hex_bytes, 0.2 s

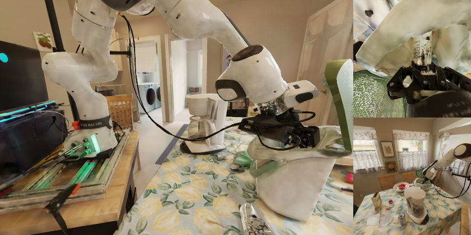R 370 224 403, 59 80 8, -32 13 94, 56. Camera 407, -1 27 96, 100 4 0

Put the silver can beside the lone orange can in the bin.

83D80883B8008008005EF
